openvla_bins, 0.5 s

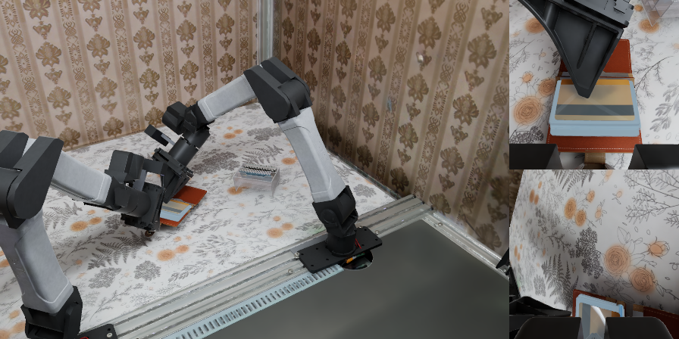R -216 72 1184, -61 79 -3, 24 22 95, 0. L -241 137 1125, 26 21 94, 93 21 -30, 18. Camera 762, 0 -84 -55

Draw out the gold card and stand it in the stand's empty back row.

128 128 128 128 128 128 0 128 129 128 127 128 128 0
